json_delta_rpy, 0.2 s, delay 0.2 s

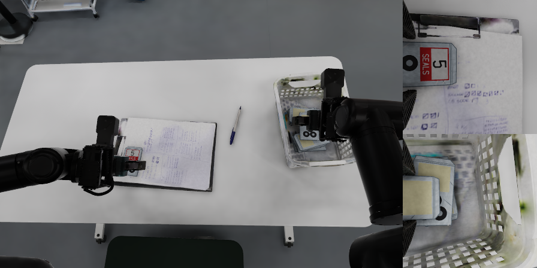R 539 -483 39, 42 -3 -91, -7 -100 0, 57. L 406 80 18, 34 -3 -94, -7 -100 0, 64. Camera 133 -214 858, 41 8 -91, 3 -100 -7

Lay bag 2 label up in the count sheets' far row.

{"right": {"position": {"x": -2.8, "y": 9.5, "z": 28.2}, "rotation": {"roll": 4.8, "pitch": -1.2, "yaw": 0.1}, "grip": 0.45}, "left": {"position": {"x": 0.1, "y": -12.5, "z": 8.5}, "rotation": {"roll": -5.8, "pitch": 0.1, "yaw": -0.6}, "grip": 0.67}}
